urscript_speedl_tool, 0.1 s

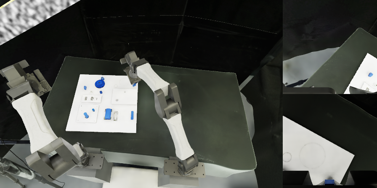R -24 861 586, -21 90 39, 88 1 47, 17. L -453 665 394, -44 68 59, 80 -1 60, 72. Camera 899, 2 86 51, 100 -3 0

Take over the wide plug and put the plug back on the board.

speedl(in_tool([-0.003, 0.002, 0.015, 0.00, 0.00, 0.00]), a=5) # right
rq_move(255) # right
speedl(in_tool([0.000, 0.000, 0.000, 0.00, 0.00, 0.00]), a=5) # left
rq_move(0) # left
